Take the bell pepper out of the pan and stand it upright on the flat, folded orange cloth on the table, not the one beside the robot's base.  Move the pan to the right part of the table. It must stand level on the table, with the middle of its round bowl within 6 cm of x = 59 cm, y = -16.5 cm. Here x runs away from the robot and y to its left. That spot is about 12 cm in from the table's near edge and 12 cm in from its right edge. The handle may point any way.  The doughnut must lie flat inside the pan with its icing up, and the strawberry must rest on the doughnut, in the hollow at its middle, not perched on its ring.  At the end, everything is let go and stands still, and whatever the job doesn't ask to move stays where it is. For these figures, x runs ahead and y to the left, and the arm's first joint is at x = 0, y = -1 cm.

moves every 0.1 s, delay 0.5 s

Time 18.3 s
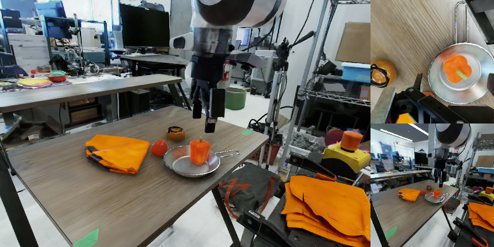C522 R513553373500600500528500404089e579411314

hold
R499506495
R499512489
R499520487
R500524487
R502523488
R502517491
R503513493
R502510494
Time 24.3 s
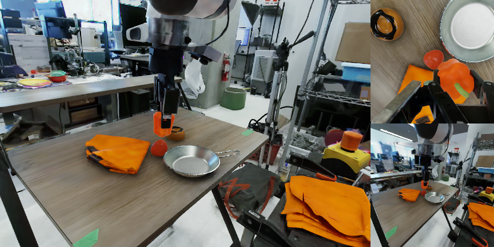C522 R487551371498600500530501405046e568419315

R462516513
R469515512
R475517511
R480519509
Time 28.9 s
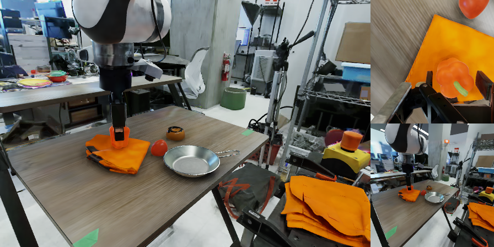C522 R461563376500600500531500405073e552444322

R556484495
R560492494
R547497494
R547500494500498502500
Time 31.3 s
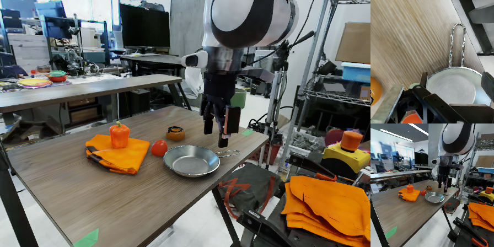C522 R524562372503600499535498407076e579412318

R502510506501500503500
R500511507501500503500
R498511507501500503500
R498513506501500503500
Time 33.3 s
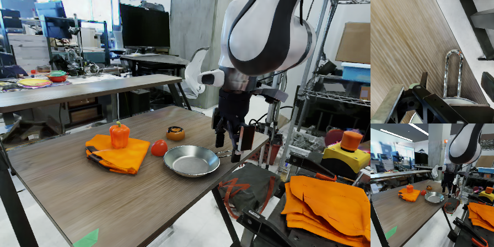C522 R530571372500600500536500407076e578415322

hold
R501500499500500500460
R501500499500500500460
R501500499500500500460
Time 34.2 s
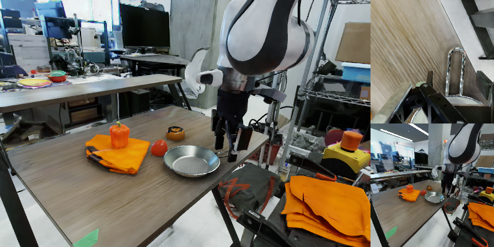C522 R529571372500600500536500407058e578415322

R501500500500500500477
R501500500500500500477
R503493504
R505487508
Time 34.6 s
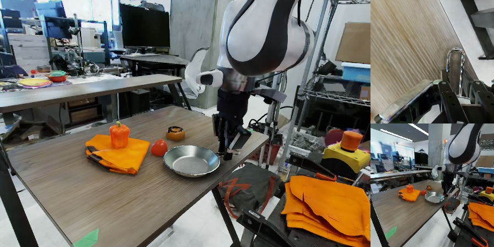C522 R530571372500600500536500407024e578415322

R512483521
R517480532
R516480530
R518483533
R518486535
R517489533
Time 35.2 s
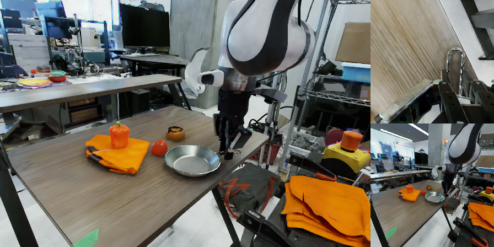C522 R531571374500600500536500407024e579415323

R519491537
R519493540
R518496538
R518498540
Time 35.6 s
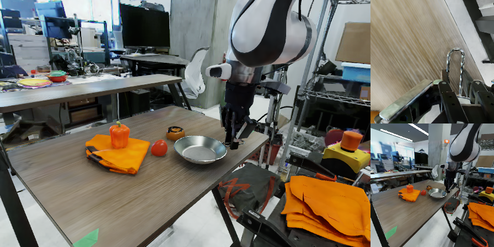C522 R536568383499600501536501407024e582415325

R518500542
R516500539
R516502540
R515502538
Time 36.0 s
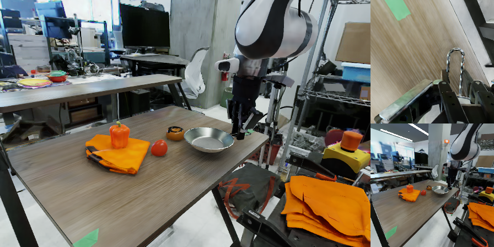C522 R543565395499600501536501407024e586415329

R513503535
R508502525
R506503521
R504504517
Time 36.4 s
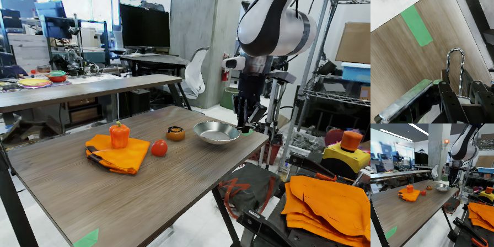C522 R549565406499600501536501407024e588418334

R504504516
R504504515
R504503514
R502501511
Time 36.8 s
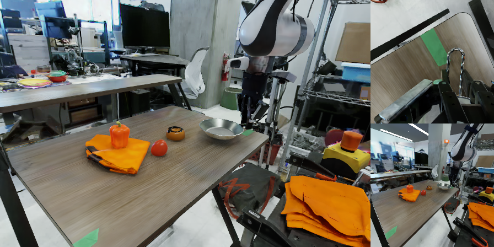C522 R553566414499600501536501407024e589420338

R501502509
R501504507
R501505507
R501505506
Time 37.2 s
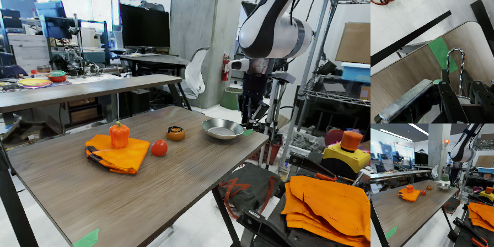C522 R555568418499600501536501407024e590423340

R500503506
R499501505
R498499504
R498498504
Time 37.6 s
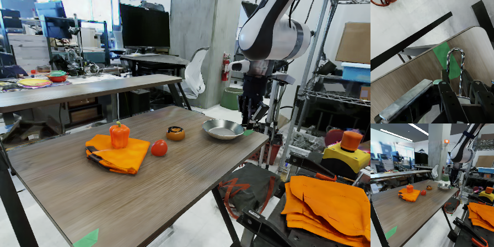C522 R556569420499600501536501407024e590424341

R498498503
R499498502
hold
hold
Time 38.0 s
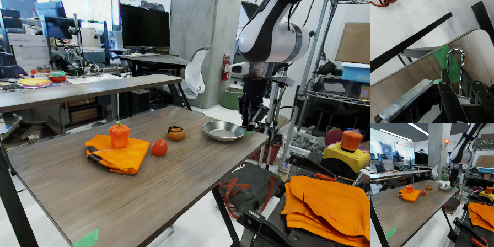C522 R556571420499600500536500407024e589425342

hold
hold
hold
hold
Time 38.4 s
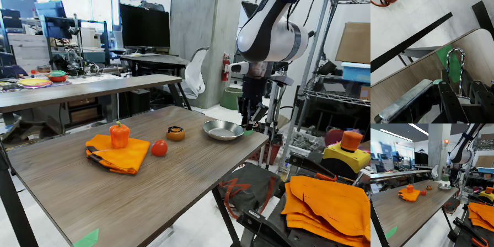C522 R556570421499600500536500407024e589425342

hold
hold
hold
hold
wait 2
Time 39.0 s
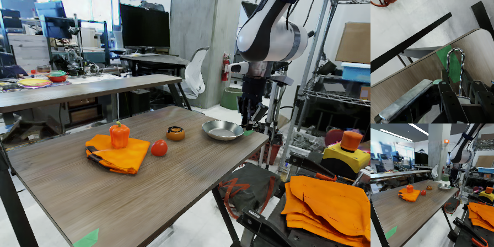C522 R556570421500600500536500407024e589426342

hold
R500501500500500500525
R500502500500500500525
R500501500500500500525
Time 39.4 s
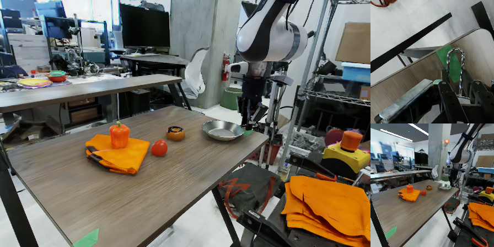C522 R556570421500600500536500407024e589426342

R500501500500500500516
R499493500500500500506
R498485499
R486474495
R476465490
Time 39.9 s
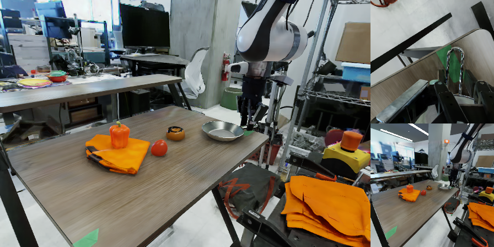C522 R556570421500600500536500407042e589426342

R464467486500500500508
R458473482500501500508
R456482481500502499505
R469490485500503499500
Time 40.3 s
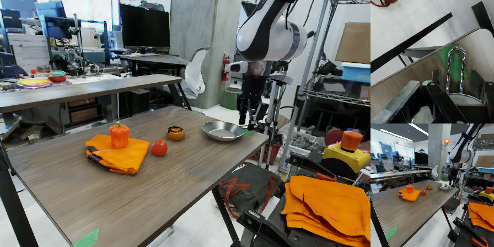C522 R555569422500600500537500407048e588425341

R469495486500503499512
R468497488500503499512
R463497488500503499510
R468499490500503499500
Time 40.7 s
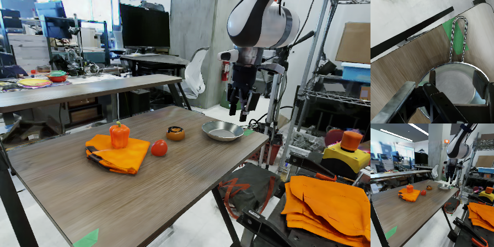C522 R542561418499600500539500408056e586422337

R465501490500503499513
R463503490500503499513
R458503490500502499512
R466504492
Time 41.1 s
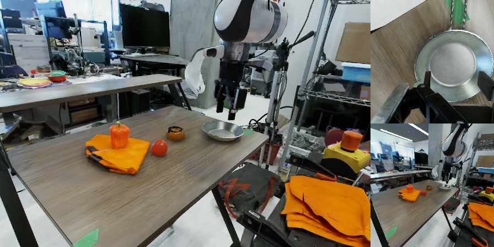C522 R532559414499600500538500408068e582422335

R464504492501502498507
R464505493501503498507
R464505493501503498505
R471505495501502498500
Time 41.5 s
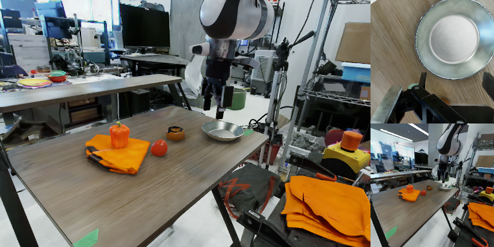C522 R521558410499600499538500408082e578423333

R476507497
R481508499501502498500
R483508500501503499500
R485508500501503499500
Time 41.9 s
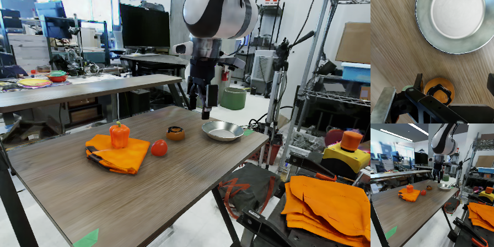C522 R510558406499600499538500408088e574426332

R487507499501503499500
R491505500
R493506500
R494508501
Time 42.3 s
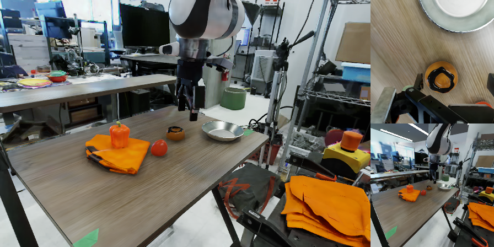C522 R503559404499600499539500408088e571428332

R494509500
R494510500
R495508501
R497506501
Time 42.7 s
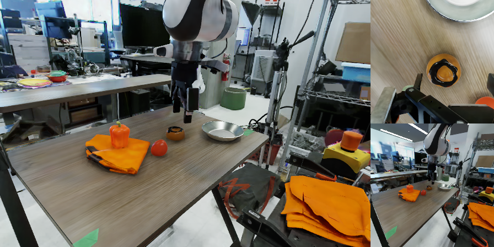C522 R500560403498600499538500408088e569430332

R498504502
R499503502
R499502502
R500502502
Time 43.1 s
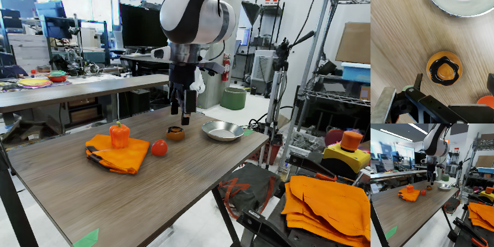C522 R498562403499600499538500407088e568432332

R500502501
R500502501
hold
hold
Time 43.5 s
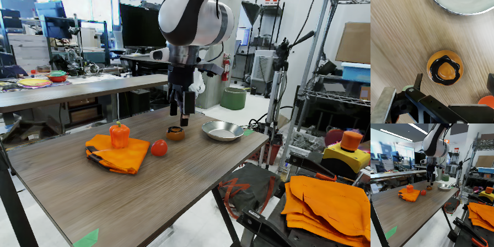C522 R498563403499600500538500407088e568433333

hold
hold
hold
hold
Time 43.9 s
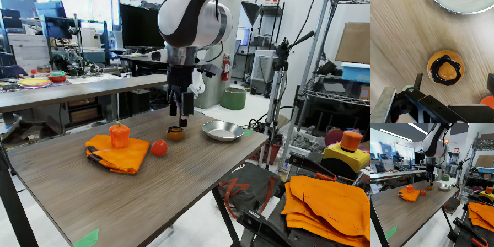C522 R497563403500600500536500407088e568433333

hold
hold
hold
hold
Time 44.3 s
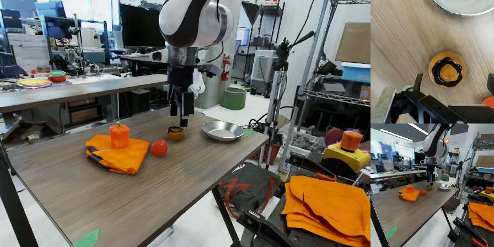C522 R498563404500600500536500407088e568433333

R499508502
R498514504
R497517505
R497519506
R497517506
R497515506
R497513505
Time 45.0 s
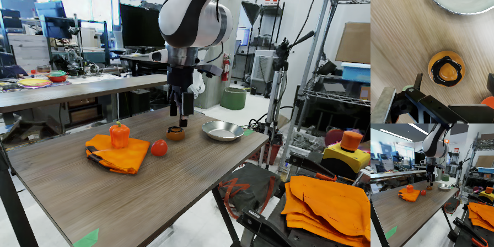C522 R497564403500600500536500407088e568434334

R497511505
R497510505
R496511505
R496510505
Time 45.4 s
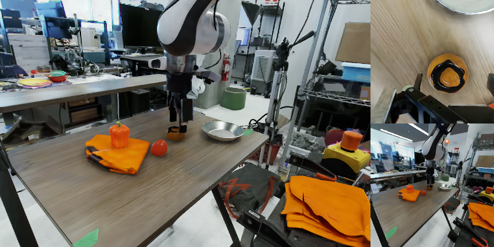C522 R497569403501600499536499407088e566437335

R497508505
R497505505
R497503505
R497501505
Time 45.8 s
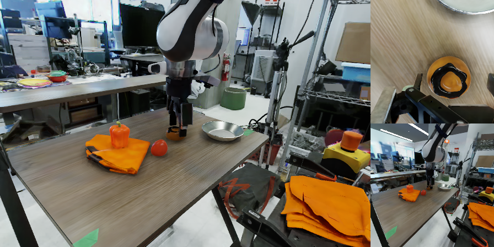C522 R497572403501600499536498407088e566439336

R497501505
R498502504
R499502503
hold
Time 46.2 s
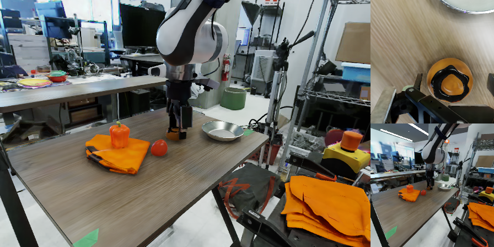C522 R497573403501600499536498407088e565440336

hold
hold
hold
hold
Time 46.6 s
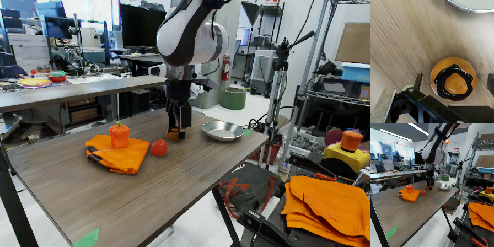C522 R497574405500600500536500407088e565440336

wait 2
R500500499500499499460
R500500499500499499460
R500500499499499500460
R500500499499500500460
R500500499499500500460
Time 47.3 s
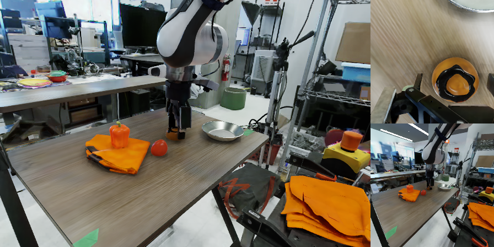C522 R497574405500600500536500407088e565441336

R500500498499500500460
R501492499499500500460
R502483499499500500460
R515472501
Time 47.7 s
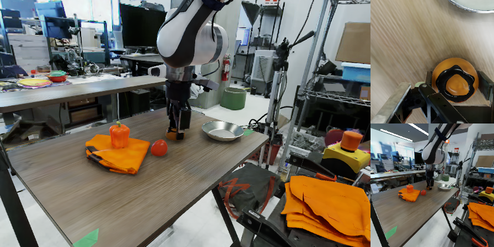C522 R497574405500600501536501407064e565441336

R528461503
R542463504
R553468502
R557476499
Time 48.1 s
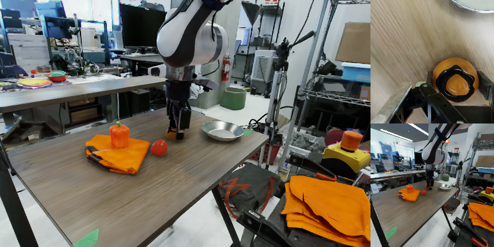C522 R496573405500600501537501407063e566440336

R558484496
R557489496
R554492496
R551497497
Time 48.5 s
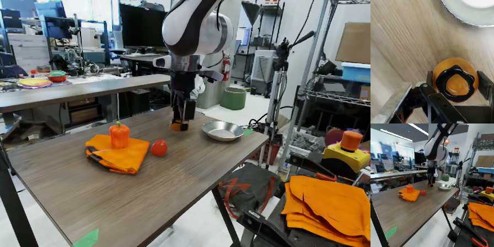C522 R503566410499600501537501407063e570436337

R546500496
R539502496
R528500494
R520502494
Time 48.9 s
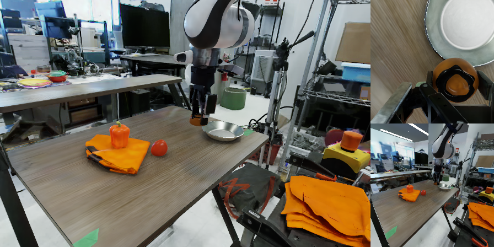C522 R518564413501600499537499407063e576430338

R515503493
R513504494
R512505495
R511505496
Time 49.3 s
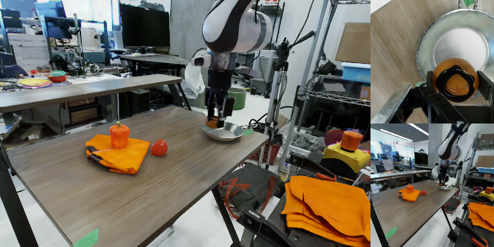C522 R530567414501600499537499407063e580428339

R509506497
R507508497
R505509497
R504508497
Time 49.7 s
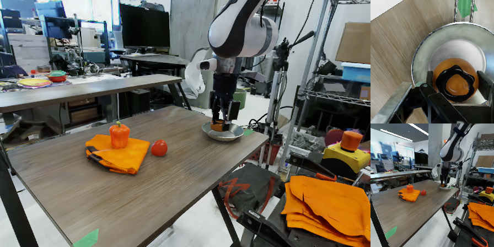C522 R533569414501600499537499407063e581428340

R504505498
R503502498
R503500499
R503499499
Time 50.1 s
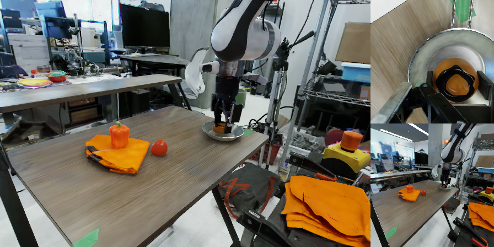C522 R534571414501600499537499407063e581428340

R503499499
R503499498
R504498498
R503498498
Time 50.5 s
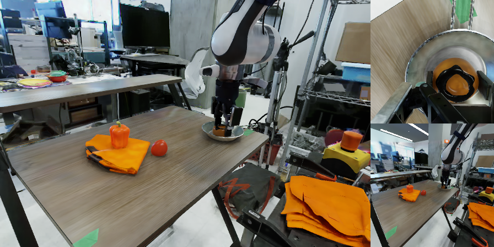C522 R534573413501600499537498407063e581429341

R503497498
R502497498
R502497498
R501497498
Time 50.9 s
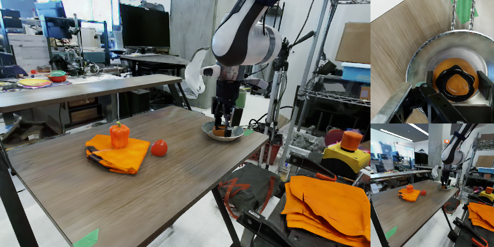C522 R534573414500600500537500407063e581429341

R500497499
R499498500
hold
hold
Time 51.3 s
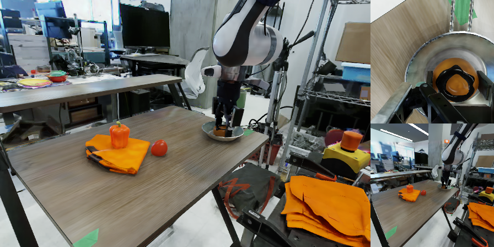C522 R535573413500600500536500407063e581429341

hold
hold
R499501500500500499514
R499502500500500499512
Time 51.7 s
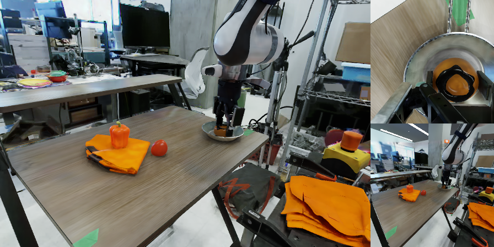C522 R535572413499600500536500407063e581428340

R499502500500500499512
R500502500500500499505
R500494500
R501485501
R496471497
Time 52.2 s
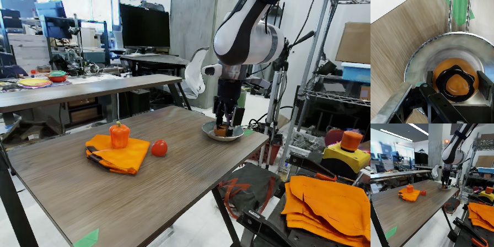C522 R535572413499600500536500407066e581428340

R491458492
R481460482500502500500
R473466474500504499500
R469476467499506499500
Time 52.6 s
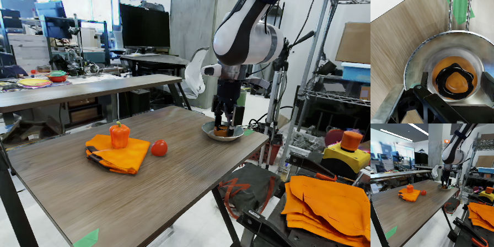C522 R535572413500600500537500407075e581427339

R478487473499506499500
R478494474499508499505
R477497474499510499505
R472498472499512499500
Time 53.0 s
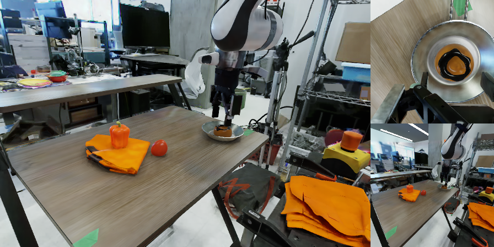C522 R531563412499600501537501407075e582424336

R477498477500510499500
R474498476500510499500
R472498476500512499500
R469498474500514499500
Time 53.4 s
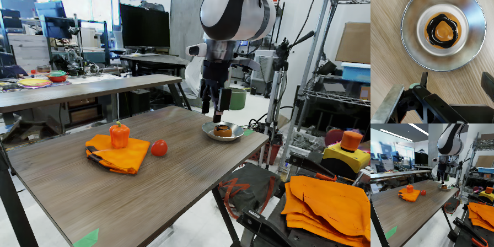C522 R520558403499600500533501405080e579421331

R475498480500511499500
R472499480500511499508
R470500480499512499508
R465501478499514499505
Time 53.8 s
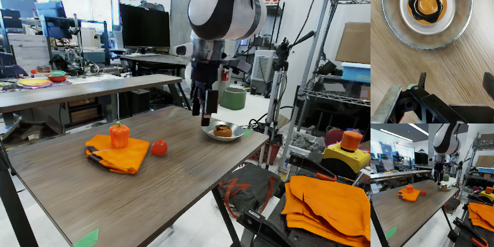C522 R513558396499600500526500403080e576421328

R471502484499511499500
R470511485500511499500
R471519487500511499500
R471524488500511499500
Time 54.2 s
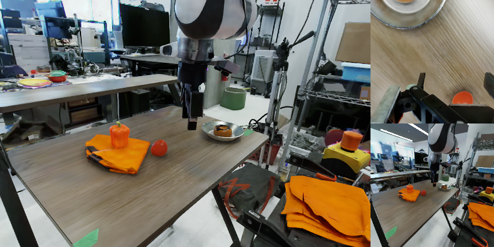C522 R503558387499600500516501401088e572421324

R475522492500509499500
R480523498500507499500
R484523502501506500500
R487523505501506500500
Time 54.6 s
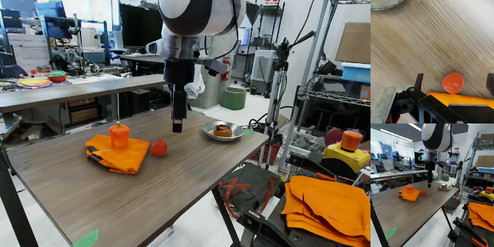C522 R495558379499600500507500400087e569422321

R488522505501505500500
R488520505501505501500
R489515505501504501500
R490514506501504501500
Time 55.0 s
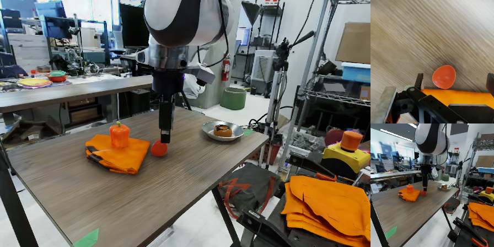C522 R491563375500600499502499400087e565425321

R491514506501503501500
R491515506501503501500
R491516506501503501500
R491514505501503501500
